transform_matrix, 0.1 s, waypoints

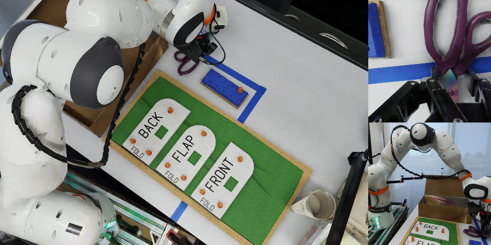R 642 -44 15, 1 0 -100, 26 97 0, 40. Camera 142 -297 1051, 22 17 -96, 45 -89 -5
matrix: -0.966 0.257 0.014 0.642 0.257 0.966 -0.002 -0.044 -0.014 0.001 -1.000 0.015; gripper: 0.040

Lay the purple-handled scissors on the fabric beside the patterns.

matrix: -0.966 0.257 0.000 0.606 0.257 0.966 -0.002 -0.062 0.000 -0.002 -1.000 0.075; gripper: 0.000
